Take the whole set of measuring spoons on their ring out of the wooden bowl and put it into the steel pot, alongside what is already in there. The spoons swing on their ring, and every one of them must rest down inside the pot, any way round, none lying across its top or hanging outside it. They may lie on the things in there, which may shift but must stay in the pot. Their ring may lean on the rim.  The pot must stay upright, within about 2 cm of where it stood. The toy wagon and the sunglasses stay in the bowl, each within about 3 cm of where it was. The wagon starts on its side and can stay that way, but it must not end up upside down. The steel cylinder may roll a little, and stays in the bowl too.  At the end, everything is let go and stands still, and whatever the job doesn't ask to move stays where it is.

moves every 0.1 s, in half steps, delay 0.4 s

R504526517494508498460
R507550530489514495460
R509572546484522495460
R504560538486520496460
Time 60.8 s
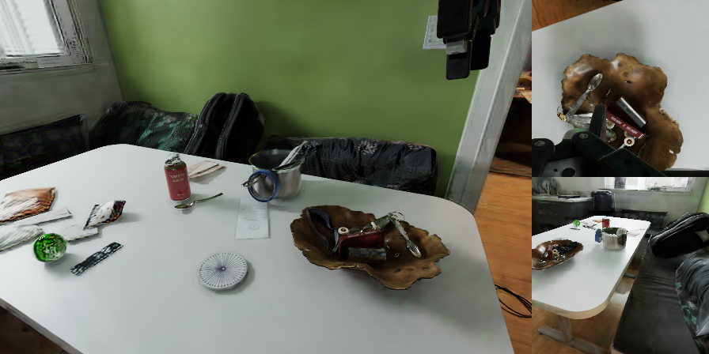C526 R559516339514599491429504430087e650429284

R502564539483522497464
R500564538483524497474
R501570543482528495483
R498554534485522498493
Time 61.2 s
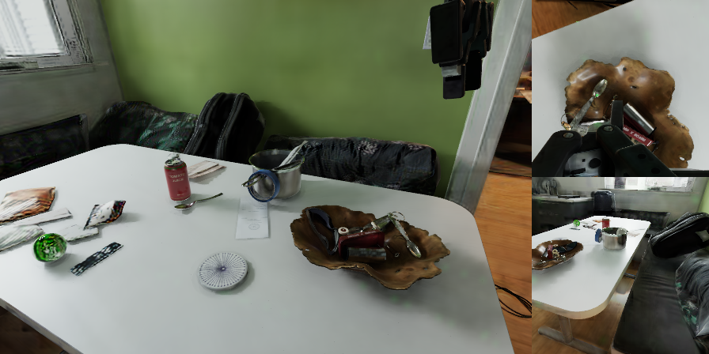C526 R561523344516598485425502434056e646429287

R495556537483524497500
R493558541483524497500
R493564548482528495500
R492550540486522496500
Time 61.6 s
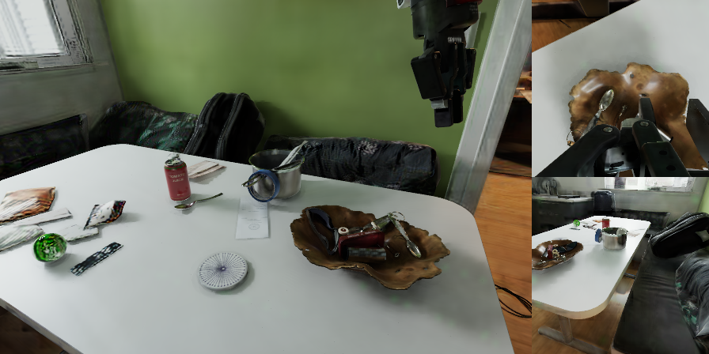C526 R563534350517596476419500442029e640429295

R492554542484524495500
R491558544482526495500
R491566551480528494500
R489550543483524497500
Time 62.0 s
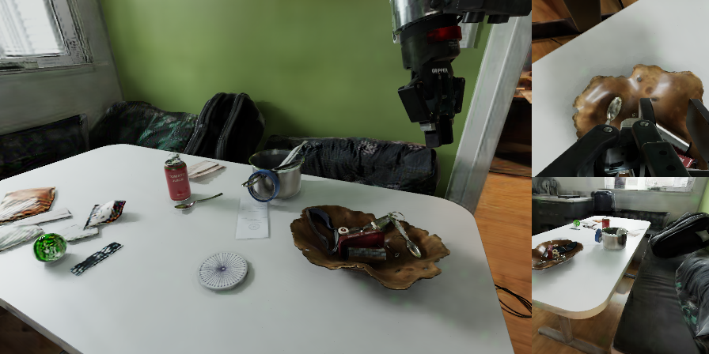C526 R565543355516593468413498450029e634430303

R490556546484524495500
R489560547484526495500
R490568553482528495500
R489552543486522496500
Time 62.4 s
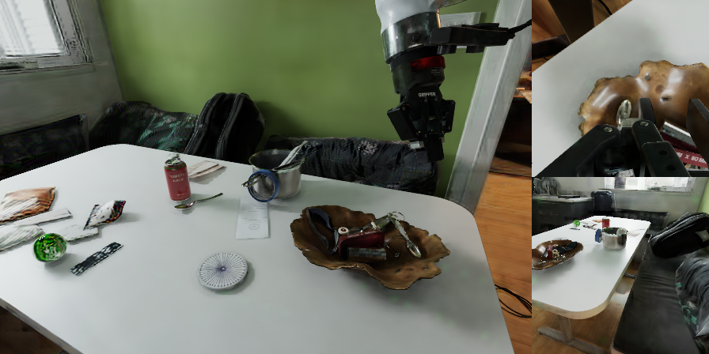C526 R566551360515590460409497459029e629432311

R492556547484524495500
R491560549483524494500
R491562551482526495500
R491552544484522495500
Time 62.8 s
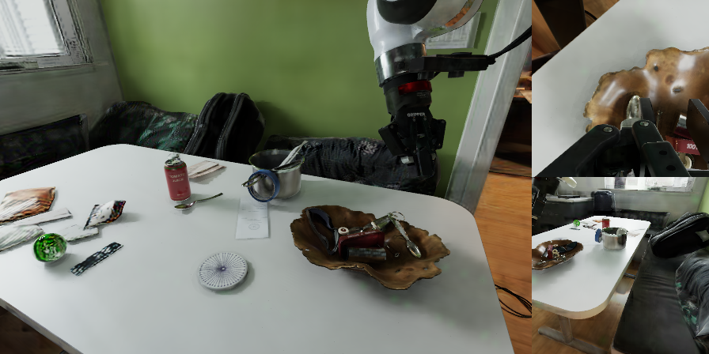C526 R567561366513587452405497469029e623437321

R492546540484520495500
R491536532484518495500
R489528529484518495500
R490522527486516496500
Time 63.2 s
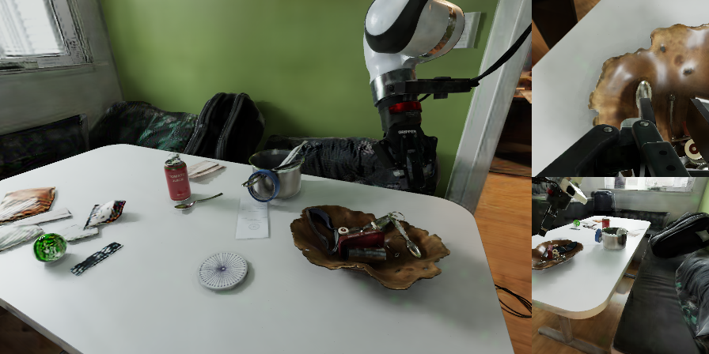C526 R568571372510583445402497478029e618443330

R492516524488514497500
R492512521490512496500
R492508516490510496500
R491506514490510496500
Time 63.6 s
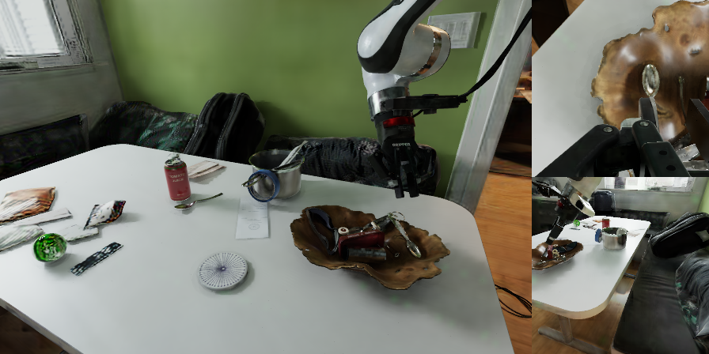C526 R568578377507579440401498486029e615449338

R491506514490510496500
R493506515492512497500
R493502512492510497500
R492496509494508498500
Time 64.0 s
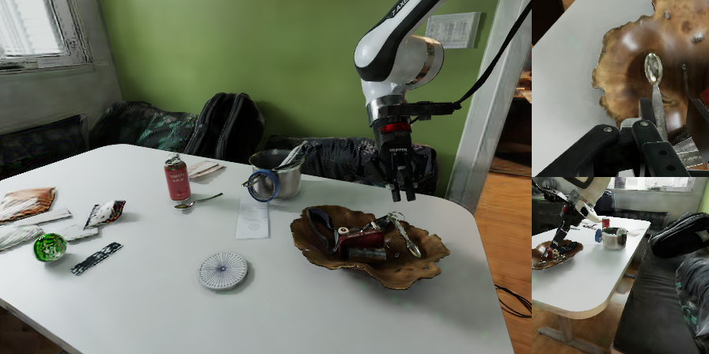C526 R569582379506578437401498489029e614453342

R491492506494506498500
R491490504494506498500
R491490504494506498500
R492490502496506500500
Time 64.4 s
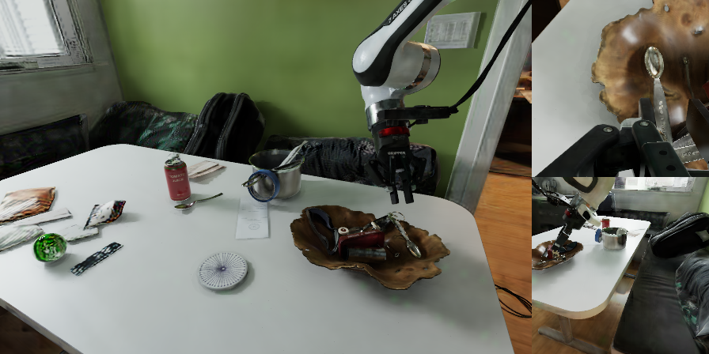C526 R569584380505577436400499491029e613454344

R495492504
R498496503
hold
hold
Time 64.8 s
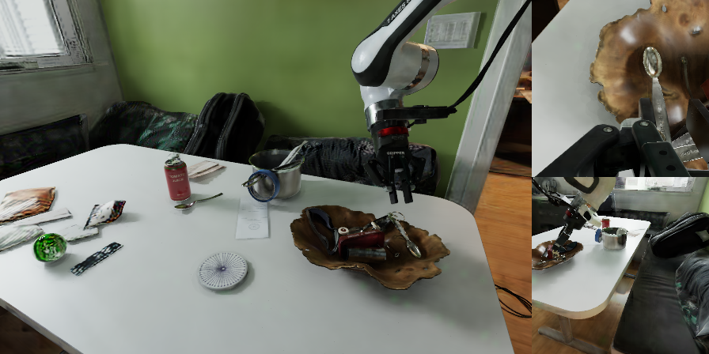C526 R568583380504576435400499493029e613455344

hold
hold
hold
hold
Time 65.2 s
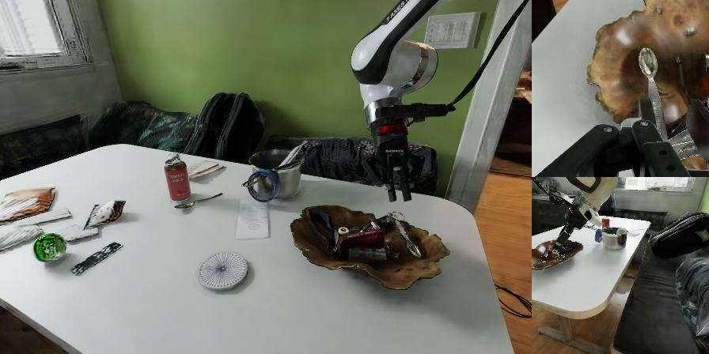C526 R568582381503575434400499494029e613456345

R499520487
R498538480
R499538478
R498548477
R496548476
R497542479
R497538482
R497534486
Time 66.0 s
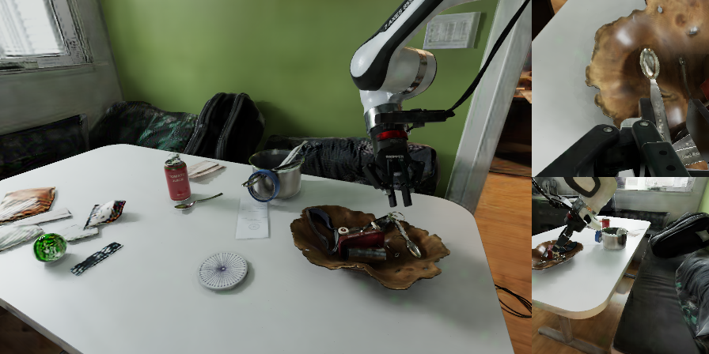C526 R568587379503574433400500495029e612457346

R497530489503496502500
R497526489503496502500
R499526490505496503500
R498526492505496503500
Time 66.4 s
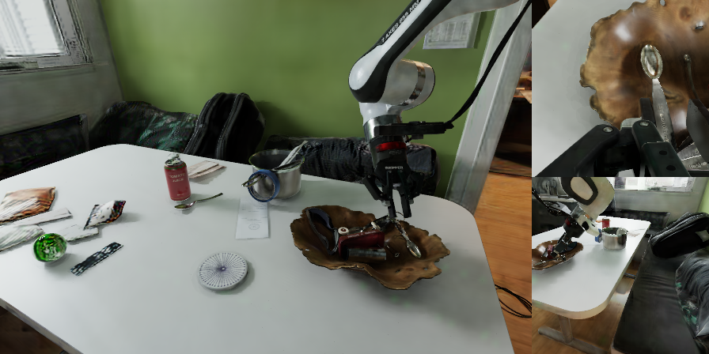C526 R568592377504574433400500495029e611459347

R498526492505496503500
R500522493505496503500
R499516494504496505500
R499512494504496505500
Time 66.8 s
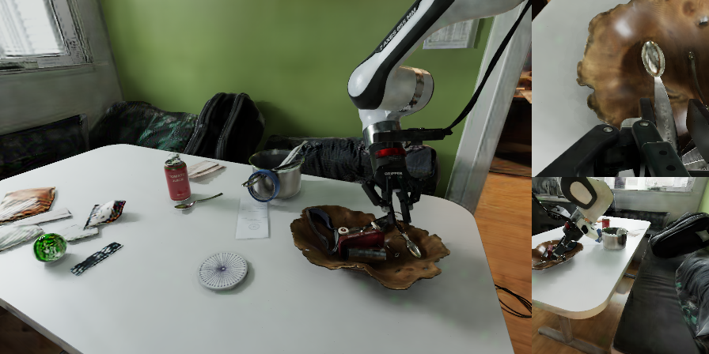C526 R568594376504574433400501495029e610460348

R499508494504496505500
R498508496504496505500
R498508496504496505500
R499506494502496504500
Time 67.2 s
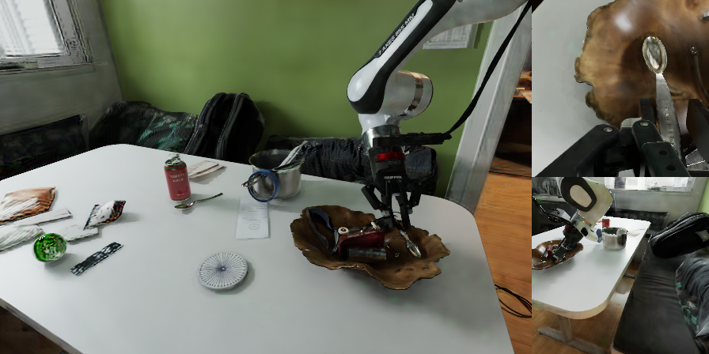C526 R568596376504574433400501495029e610461348

R502504494
R502500497
hold
hold
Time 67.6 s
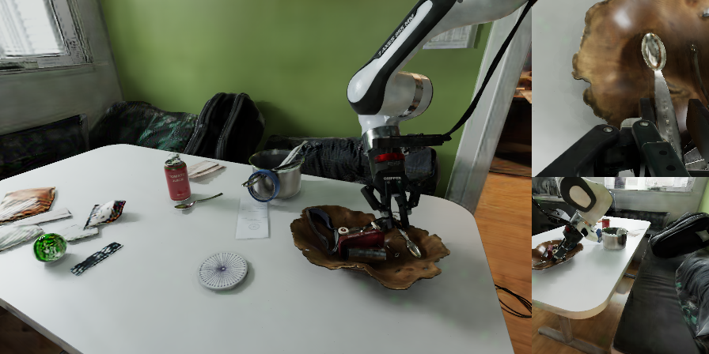C526 R567597376504575434400500494029e610461348

R502498497
R502494497
R502494497501500498470
R501494498500500500470
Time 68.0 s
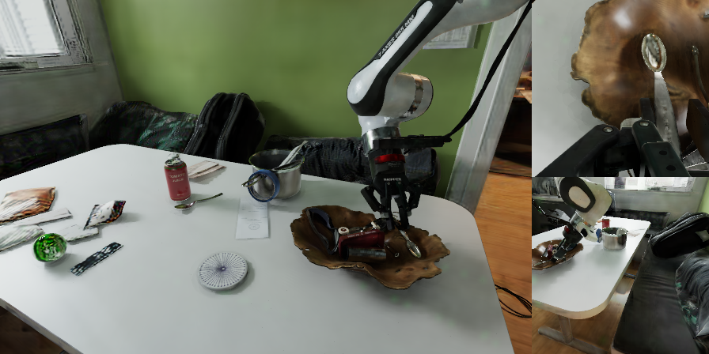C526 R567597375504575434400499493029e610461348

R503496499500500500473
R502496501500500500483
R502494501500500500486
R502494501500500500486
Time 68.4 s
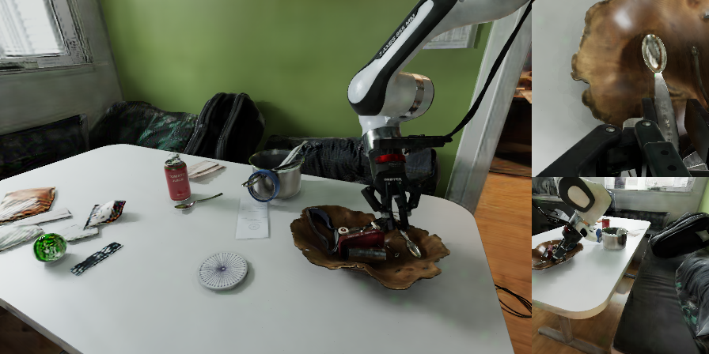C526 R567597375504575434400499493017e610461348

R502494501500500500486
R502494501
R502494501
R502496501
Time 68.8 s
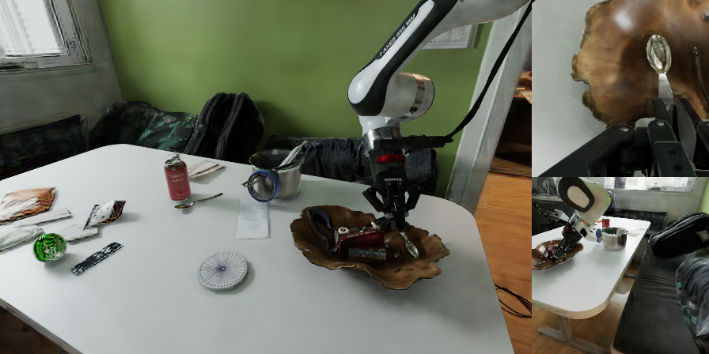C526 R567597375504575434400499493013e610461348

R502496501
R500490504502502494490
R498486506502502489490
R498480506502504482490
R501476506501504477490
R503472507502504471490
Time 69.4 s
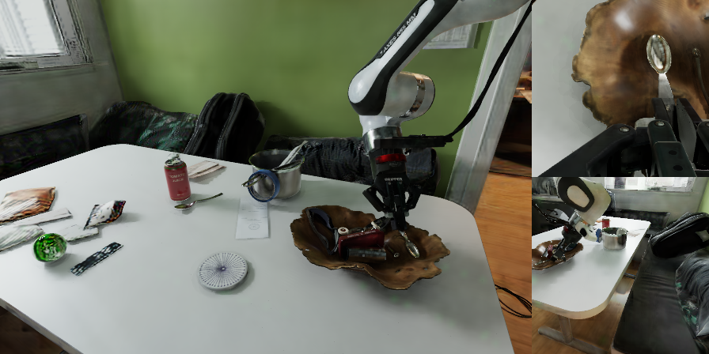C526 R567597375504575435400499493013e610460348

R503470511502504466490
R504468517503504462490
R504468519503506457490
R505468522503506454490
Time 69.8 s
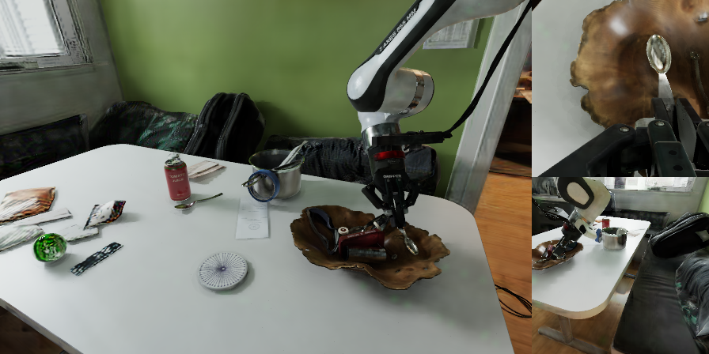C526 R567595375505576435400503495013e609460347

R506470525504508453490
R506474532504508455490
R506480539503510457490
R506482546504510464490
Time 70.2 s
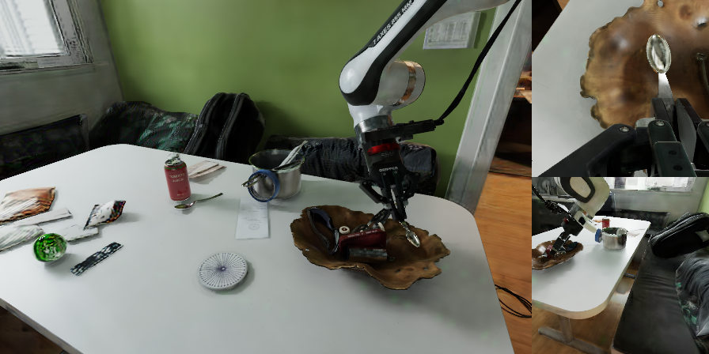C526 R567589376516575436402520499013e607459345

R507484552502512471490
R506478558503518476490
R503468559504522479490
R495452556508532484490
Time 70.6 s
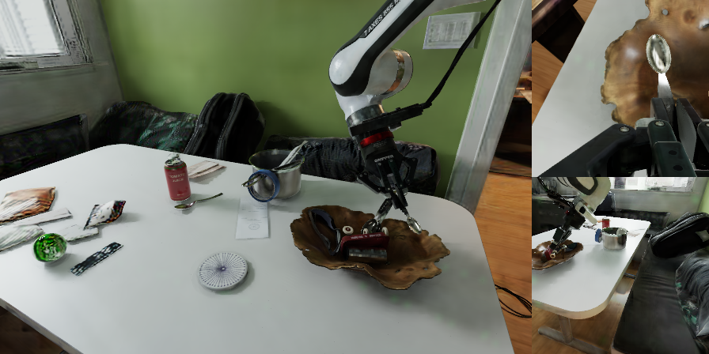C526 R567584378524573436406533503013e605460344

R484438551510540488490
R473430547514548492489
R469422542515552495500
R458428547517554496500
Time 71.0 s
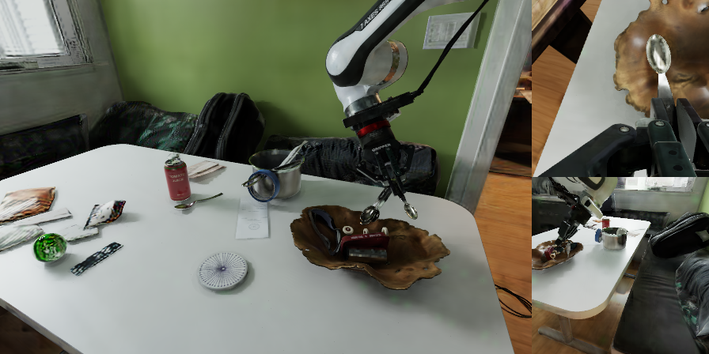C526 R568579384524573436409541512012e605461345

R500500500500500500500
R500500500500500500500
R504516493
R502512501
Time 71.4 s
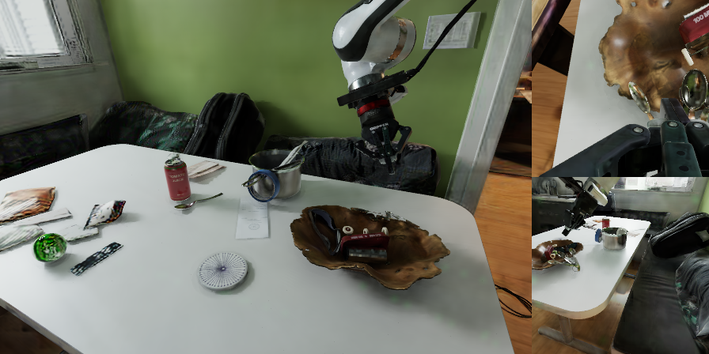C526 R565569392511577437415540534000e608458344

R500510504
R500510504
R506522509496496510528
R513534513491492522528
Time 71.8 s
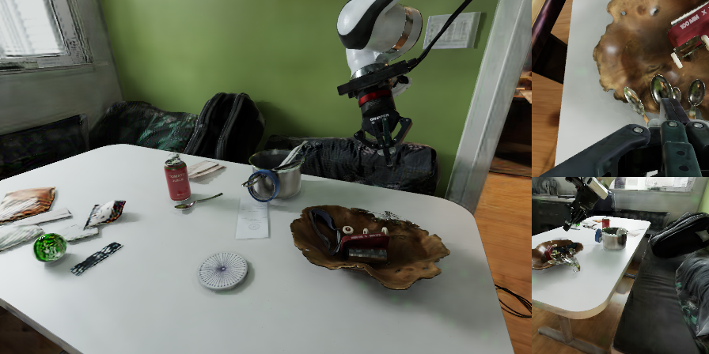C526 R564566392508578438415538537000e610456343

R518546516488488535525
R520552517483488541516
R518556516484488544507
R514554516484488544500
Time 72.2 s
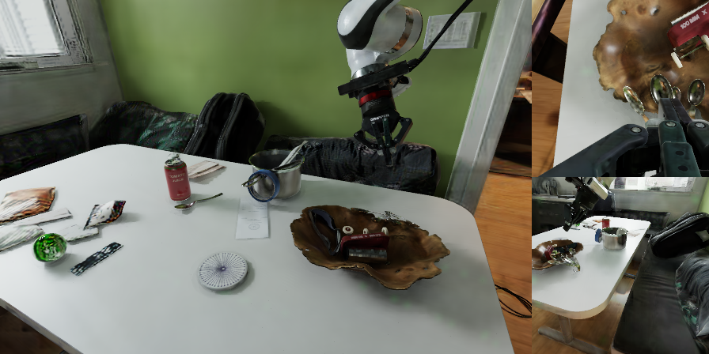C526 R564567392507578437413536535011e611456344

R511554516484488544500
R508552517484488544500
R507550519483486546500
R508548521483486546500
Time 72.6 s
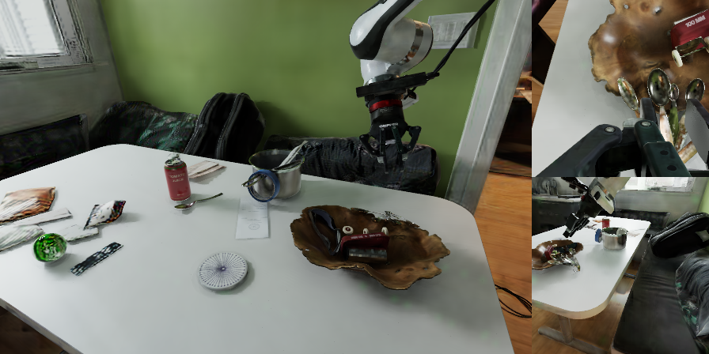C526 R569573394495573432405519527027e614459349

R508546521481486545500
R508544524480486547500
R507542523479486544500
R505540522483488539500
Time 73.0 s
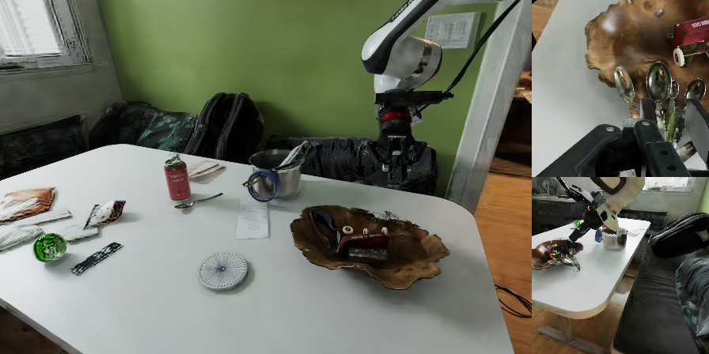C526 R572578395486567427402501520027e617463354

R502536523484490533500
R497526517488492523500
R495520516490494520500
R495518516491494518500
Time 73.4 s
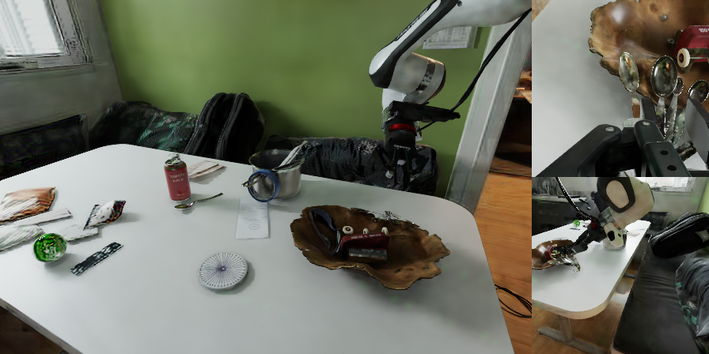C526 R575584397477558421403481514027e621471361

R499518516490494520500
R502520515490494520500
R504522517487494520500
R501520513490496515500
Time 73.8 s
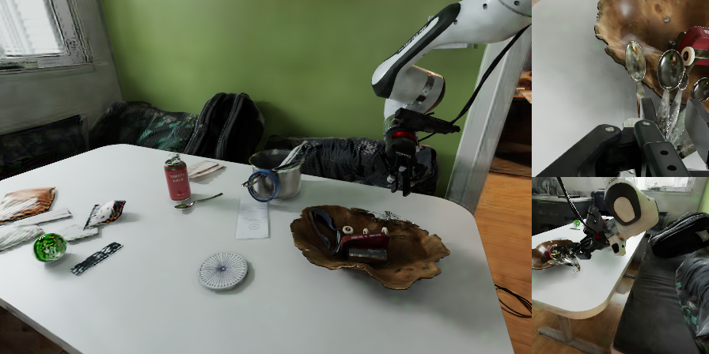C526 R576587398474551418405469511027e623479366

R499516513492498509500
R495512511494498506500
R495506508495500504500
R495504508495500504500
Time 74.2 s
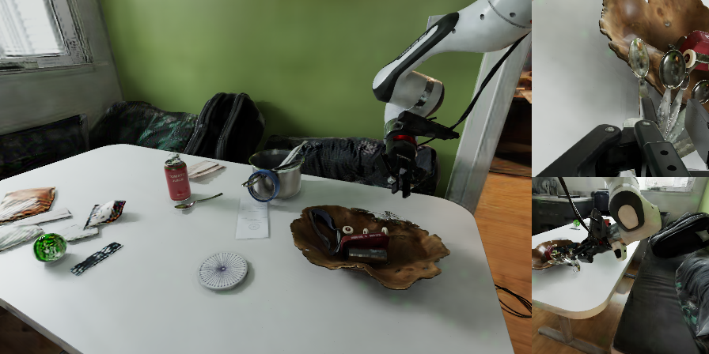C526 R577589399473547416408462509027e625483368

R496504507493500503500
R497506508
R498508506
R498506506
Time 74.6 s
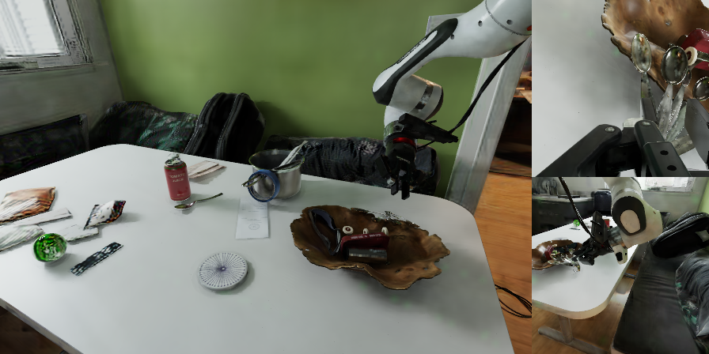C526 R577590399472546415408461509027e625486369

hold
R497496501
R498494499
R498494499
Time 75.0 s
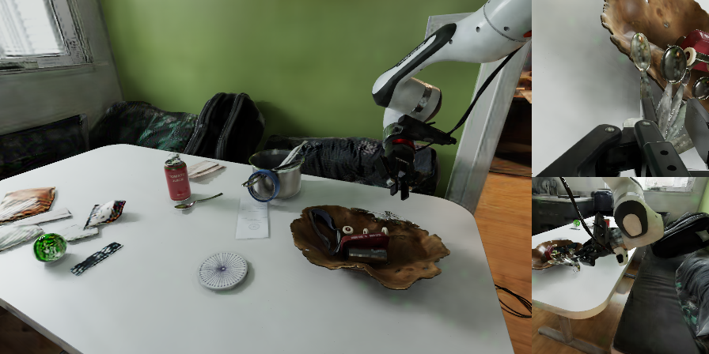C526 R577591400472543414409459509027e626488370

R499496497
R501496498
R502498497
R502498497
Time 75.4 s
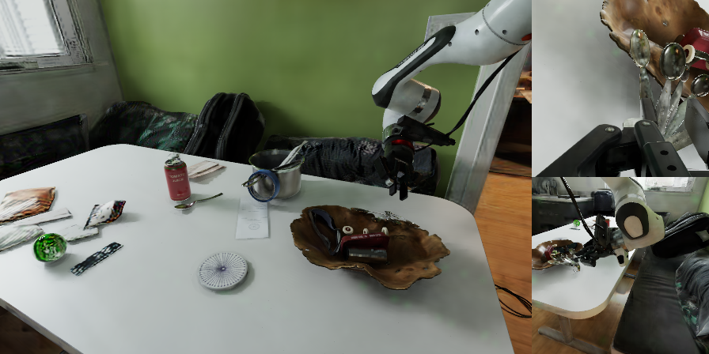C526 R576591400471543414409459510027e626490370

R502498497
R502498497
R502498497
R502498497
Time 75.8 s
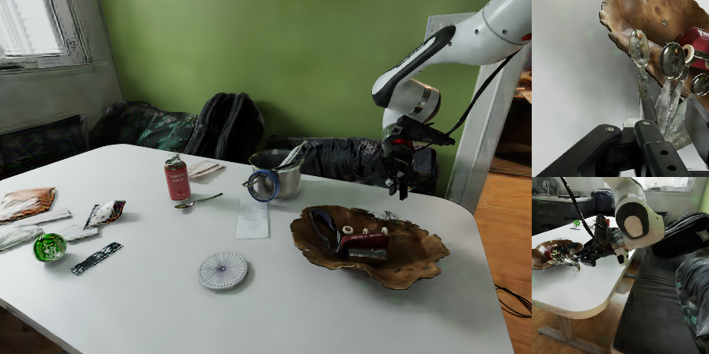C526 R576591401471543414409459510027e626490370

R502498497
R502498497
hold
hold
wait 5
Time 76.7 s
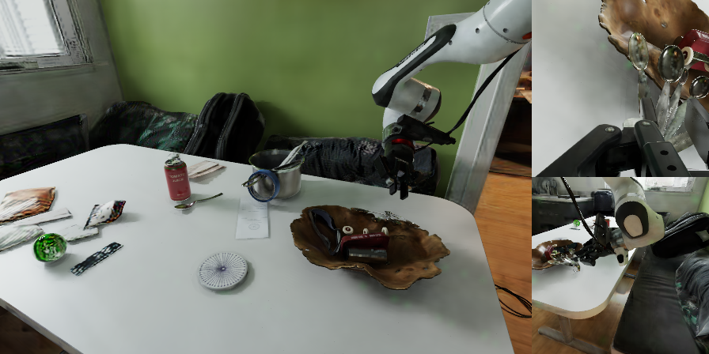C526 R576590400472543414409460510027e626489370

R499518487500500504500
R497530475498498506500
R495534471499498509500
R490536470498498511500
R488532474500498512500
R485530479500500512500
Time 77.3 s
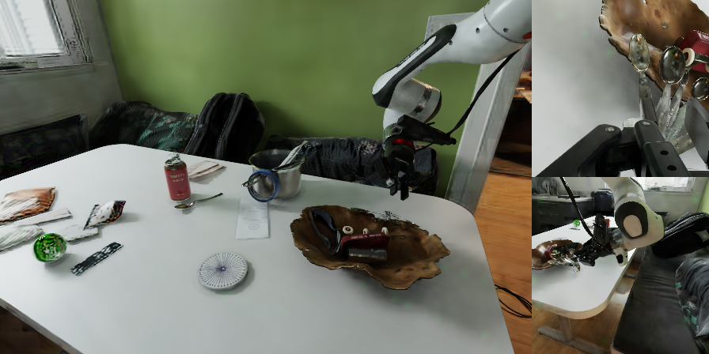C526 R577591399472542414409460510027e626489370

R485526483500500512500
R486520489498500511500
R486520491499500509500
R485522493499500509500
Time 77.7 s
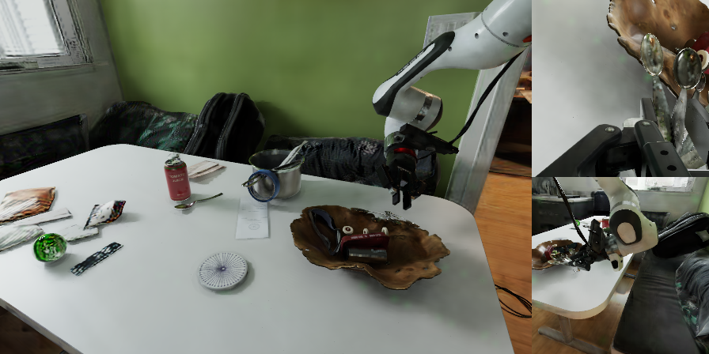C526 R577595395472541413409459510027e625489370

R483526494499500509500
R482528491501500510500
R484524495502498508500
R485520498500498507500
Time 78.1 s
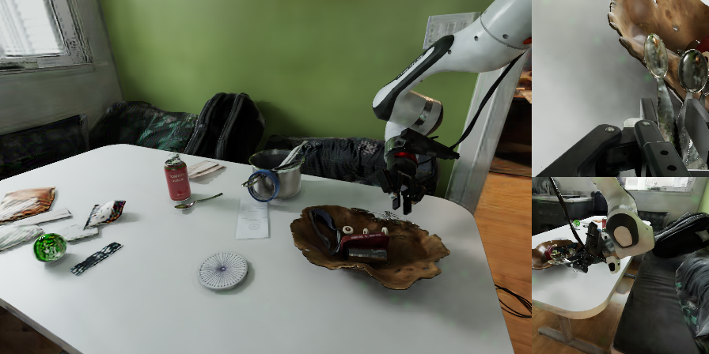C526 R576597392471540413410458511027e625489370

R487514501500498507500
R489514503500500507500
R491514504500500507500
R491514504500500507500
